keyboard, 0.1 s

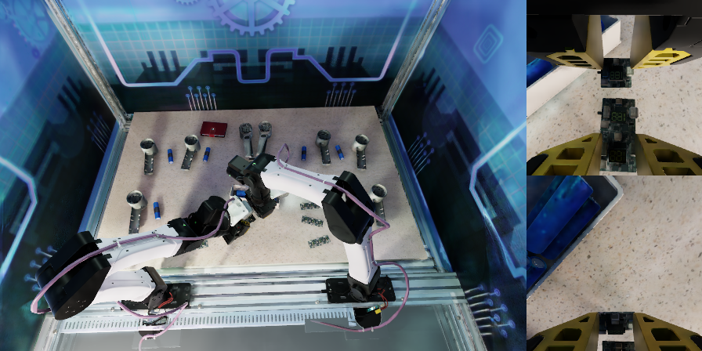R -8 825 392, 1 100 2, 58 1 -81, 24. L -61 828 352, 60 67 43, 58 1 -82, 24. Camera 901, 0 84 54, 100 0 0

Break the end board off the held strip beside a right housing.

R> d21 r3 w14 e2 x10 L> a9 f9 w16 i1 e2 x11
